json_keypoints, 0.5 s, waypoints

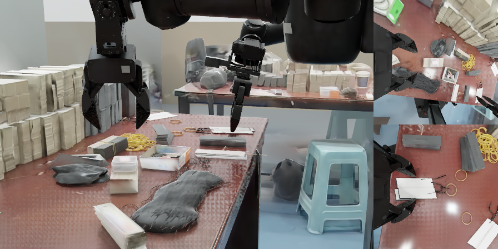R 250 -219 10, 19 2 -98, 15 -99 1, 75. L 380 396 151, 11 -39 -91, -96 -29 0, 65. Camera 46 1201 354, 23 -95 -23, -97 -24 0
{"right": {"points": [227.0, -222.1, 127.7, 242.5, -172.3, 9.6, 256.7, -266.4, 10.1]}, "left": {"points": [366.3, 443.6, 260.2, 339.5, 384.1, 150.9, 420.6, 408.7, 150.5]}}

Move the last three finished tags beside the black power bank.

{"right": {"points": [229.4, -226.0, 119.4, 243.9, -169.5, 1.3, 260.1, -277.2, 1.9]}, "left": {"points": [366.2, 443.3, 260.2, 339.4, 383.8, 150.9, 420.7, 408.6, 150.6]}}
